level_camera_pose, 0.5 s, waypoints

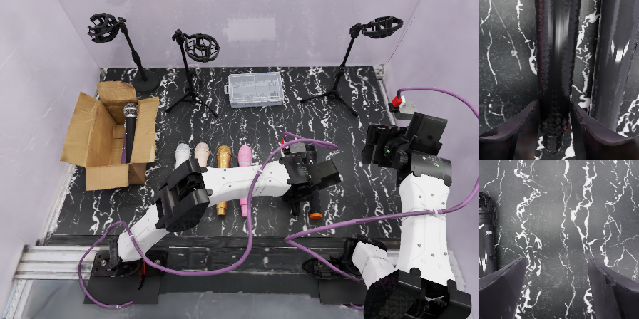R 356 657 389, 7 69 73, 100 1 -10, 61. L 152 788 328, 11 87 49, 99 -13 1, 32. Camera 834, -1 87 49, 100 2 0
R589664347507569573600501490061 L538697332511587549599487501032

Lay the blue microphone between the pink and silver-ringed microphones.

R589664347507568573600500490061 L533693332505586550600493502049
